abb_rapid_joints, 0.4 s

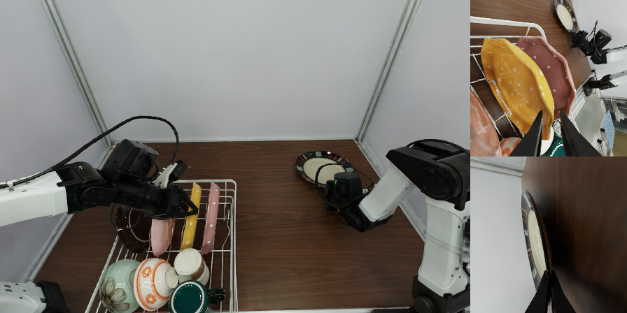R joints 18 113 31 53 22 101, 420 -329 28, 89 -10 -44, -44 2 -90, 4. L joints -45 70 51 -28 19 -36, 202 120 186, 22 -69 -69, -37 -71 59, 23. Camera -170 11 657, 77 0 -63, -1 -100 -1
T_ROB_R: MoveAbsJ [18.4,113.4,31.4,53.4,21.7,100.6], vmax, fine, tool0;
T_ROB_R: g_MoveTo 3.5;
T_ROB_L: MoveAbsJ [-45.2,69.9,51.0,-28.1,19.0,-35.6], vmax, fine, tool0;
T_ROB_L: g_MoveTo 22.8;

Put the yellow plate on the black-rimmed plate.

T_ROB_R: MoveAbsJ [18.3,113.6,31.1,53.0,21.5,100.7], vmax, fine, tool0;
T_ROB_R: g_MoveTo 17.1;
T_ROB_L: g_MoveTo 0.0;
